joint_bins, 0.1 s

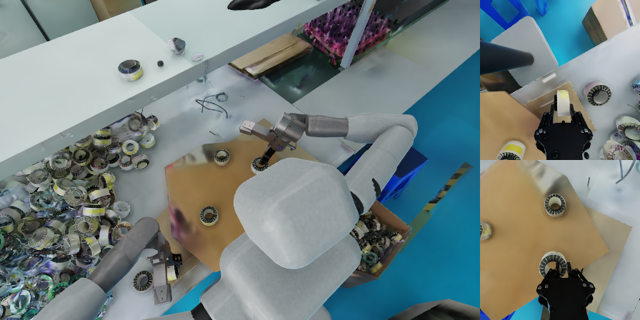R joints 67 81 -76 -126 118 62 -40, 350 -271 125, 26 12 -96, 42 -91 0, 18. L joints -97 60 120 -124 32 -51 -60, 251 224 56, -8 4 -100, 45 89 1, 38. Camera -50 166 1032, 42 -34 -84, -63 -78 0

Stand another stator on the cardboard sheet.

120 128 122 128 111 118 135 0 128 128 128 128 128 128 128 0
